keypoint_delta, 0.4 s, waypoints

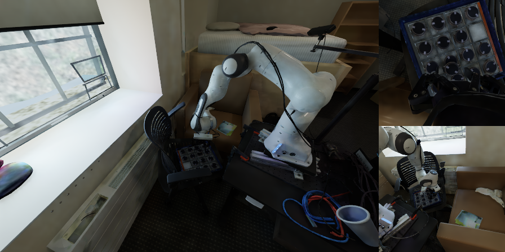R 87 858 711, -4 94 -33, -100 -3 6, 79. Camera 618, 0 65 76, 100 0 0

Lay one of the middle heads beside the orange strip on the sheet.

R501498499460499503540501499
